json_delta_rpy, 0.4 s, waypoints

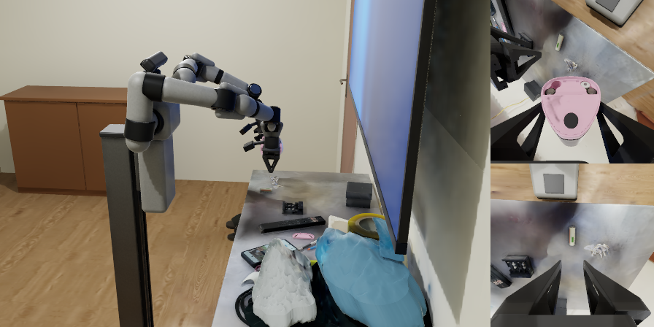R 388 198 101, 0 -1 -100, -2 100 -1, 36. L 377 353 144, 31 -43 -84, -42 74 -53, 76. Camera 467 -1758 836, -9 94 -34, 100 9 0

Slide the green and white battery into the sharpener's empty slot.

{"right": {"position": {"x": -1.9, "y": -0.4, "z": -85.4}, "rotation": {"roll": 0.4, "pitch": 0.1, "yaw": -0.9}}, "left": {"position": {"x": -0.1, "y": 0.1, "z": -0.2}, "grip": 0.40}}
